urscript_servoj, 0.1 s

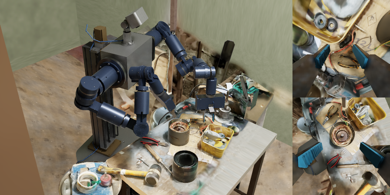R joints 157 -104 48 114 57 -129 -142, 396 -122 222, 24 35 -90, 83 -56 0, 81. L joints -145 -113 144 -57 -32 100 -4, 561 76 87, 7 -8 -99, -83 -56 -1, 50. Torso joints 498. Base. Head 5 58. Camera 944 -1457 1295, -38 73 -56, 89 46 0
servoj([2.7371, -1.8163, 0.8310, 1.9883, 0.9948, -2.2564, -2.4782]) # right
rq_move(31) # right
servoj([-2.5303, -1.9772, 2.5155, -0.9868, -0.5613, 1.7381, -0.0702]) # left
rq_move(115) # left
set_torso([0.498])
set_base([0.000, 0.000, 0.0000])
set_head([0.0863, 1.0114])

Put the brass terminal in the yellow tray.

rq_move(33) # right
servoj([-2.4977, -1.9917, 2.5213, -1.0276, -0.5546, 1.8204, -0.2443]) # left
rq_move(119) # left
set_base([0.000, 0.000, 0.0003])
